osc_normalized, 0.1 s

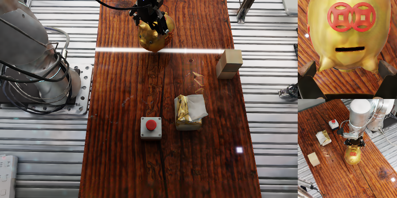R 342 173 141, 0 0 -100, 82 -57 0, 91. Camera 354 -372 803, -1 38 -92, 100 2 0

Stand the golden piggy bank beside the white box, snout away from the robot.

[0.026, -0.082, -0.002, -0.010, 0.002, 0.250, -0.09]
